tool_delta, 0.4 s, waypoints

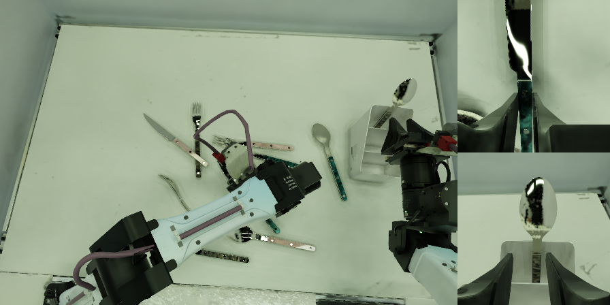R 354 561 226, 9 0 100, 100 -1 -9, 30. L 52 715 90, -24 94 25, 77 3 64, 12. Camera 749, -1 96 28, 100 1 0

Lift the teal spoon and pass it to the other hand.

R449481442515457495506 L509502474497499499488
